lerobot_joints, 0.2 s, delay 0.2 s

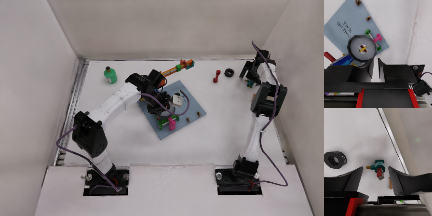R joints -17 142 125 -44 7 12, 541 -483 34, 43 -25 -87, -51 -86 0, 82. L joints -37 97 90 -65 24 53, 261 56 170, -2 -49 -87, -100 6 -1, 15. Camera -169 41 950, 50 1 -87, -1 -100 -1
{"right_j1.pos": -17.2, "right_j2.pos": 141.6, "right_j3.pos": 125.0, "right_j4.pos": -43.6, "right_j5.pos": 7.0, "right_j6.pos": 11.8, "right_grip.pos": 87, "left_j1.pos": -37.2, "left_j2.pos": 97.4, "left_j3.pos": 89.8, "left_j4.pos": -64.7, "left_j5.pos": 23.5, "left_j6.pos": 52.8, "left_grip.pos": 16}

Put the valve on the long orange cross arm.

{"right_j1.pos": -17.3, "right_j2.pos": 141.7, "right_j3.pos": 124.9, "right_j4.pos": -43.0, "right_j5.pos": 6.8, "right_j6.pos": 11.6, "right_grip.pos": 88, "left_j1.pos": -37.2, "left_j2.pos": 97.4, "left_j3.pos": 89.8, "left_j4.pos": -64.7, "left_j5.pos": 23.5, "left_j6.pos": 52.8, "left_grip.pos": 16}
